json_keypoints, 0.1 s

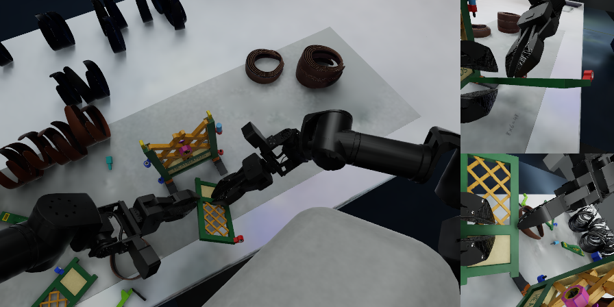R 337 -20 131, -1 89 -46, 84 -24 -48, 16. L 350 34 147, 1 -80 -60, -28 58 -77, 25. Camera 165 21 872, 34 -17 -93, -44 -90 0
{"right": {"points": [337.2, -126.1, 185.9, 321.5, -15.2, 139.3, 351.6, -23.9, 122.1]}, "left": {"points": [348.3, 129.7, 219.8, 343.8, 47.2, 130.0, 356.2, 21.2, 164.4]}}

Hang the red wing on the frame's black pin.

{"right": {"points": [337.2, -126.2, 185.9, 328.1, -17.2, 135.5, 344.9, -22.1, 125.9]}, "left": {"points": [348.5, 124.7, 216.4, 344.3, 41.7, 127.0, 356.6, 16.1, 161.2]}}
